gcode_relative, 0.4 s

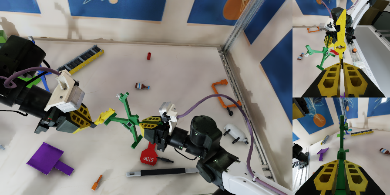R 239 -78 161, 50 83 -23, 79 -55 -27, 10. L 193 71 278, -20 -83 -52, -98 17 11, 3. Camera -1 -2 699, 53 -14 -84, -8 -99 12

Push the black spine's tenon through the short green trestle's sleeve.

T1 G91 G1 X-4.2 Y-16.0 Z11.8 A4.4 B-7.4 C13.1 S0.0
T2 G91 G1 X0.6 Y0.3 Z0.1 A0.2 B0.0 C-0.1 S0.0
